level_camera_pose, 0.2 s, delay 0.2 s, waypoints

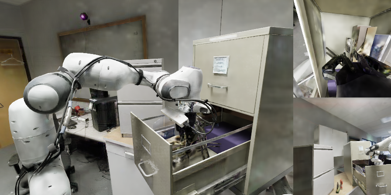R 160 379 623, -3 99 12, -45 -12 88, 39. Camera 681, -1 25 97, 100 5 0
R540595406497599512455488588039

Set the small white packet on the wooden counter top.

R534606405490598520467478592040
